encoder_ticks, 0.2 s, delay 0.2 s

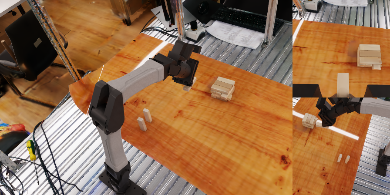R joints -4 101 86 -35 -10 -9, 445 -13 156, 65 12 -75, 16 -99 -2, 21. Camera -165 -516 1002, 41 53 -74, 63 -76 -19
1997,3192,3030,1646,1936,1941,21

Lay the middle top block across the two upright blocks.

2045,3038,2877,1696,1972,1979,13
